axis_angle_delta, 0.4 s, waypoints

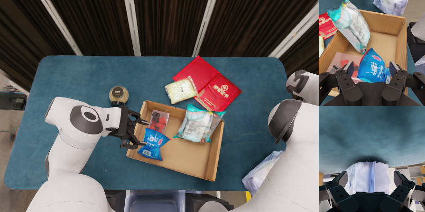R 321 -589 56, -77 34 -54, -40 -91 1, 85. L 309 51 189, -1 -74 -68, -100 -1 3, 68. Camera 161 -11 872, 36 1 -93, 6 -100 1

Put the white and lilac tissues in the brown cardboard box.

right rotation: -0.65 0.69 0.31 0.1; gripper: 8.5
left position: 0.2 14.4 4.2; rotation: 0.93 0.35 -0.12 2.9; gripper: 6.8
